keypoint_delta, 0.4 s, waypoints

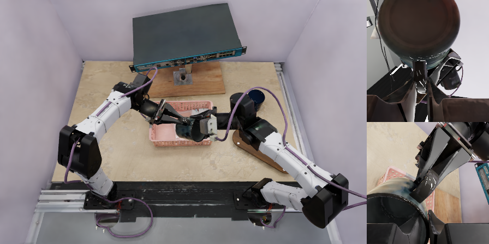R 42 699 398, -95 29 15, -10 -69 72, 8. L -4 690 386, 89 35 -30, 38 -19 91, 14. Camera 970, 1 88 48, 100 -1 0

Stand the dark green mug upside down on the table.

R501499501502517483497483519 L500498499495503487505499512
